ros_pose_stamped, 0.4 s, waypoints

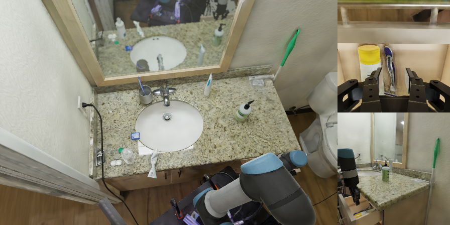R 494 61 -48, 8 13 -99, -85 53 0, 34. Camera -154 208 1213, 29 35 -89, 77 -64 0
pose: {position: {x: 0.4943, y: 0.0615, z: -0.0484}, orientation: {x: -0.482, y: 0.873, z: 0.037, w: 0.066}}
gripper: {position: 0.0337}

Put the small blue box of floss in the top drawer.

pose: {position: {x: 0.4914, y: 0.0573, z: 0.0015}, orientation: {x: -0.483, y: 0.874, z: 0.025, w: 0.047}}
gripper: {position: 0.0517}
